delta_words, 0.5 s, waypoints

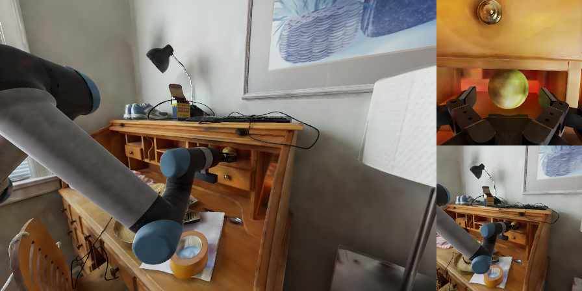R 34 154 585, 53 14 84, -85 0 53, 85. Camera 436, 0 19 98, 100 -1 0

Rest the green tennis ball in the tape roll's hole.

R right 14 down 2 away 23 tipaway 0 close 1
